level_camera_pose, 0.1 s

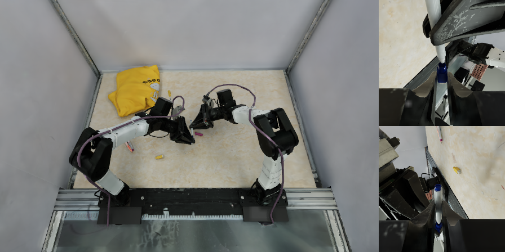R -12 833 461, -93 36 -2, 36 93 -3, 8. L -18 827 386, 81 59 -2, 59 -81 2, 12. Camera 961, -3 87 48, 100 3 0
R497708365407536498536593497008 L496707347581559498559419502012

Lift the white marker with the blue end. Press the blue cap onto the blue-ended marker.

R497708365407536498536593497000 L496707347581559499559419502000
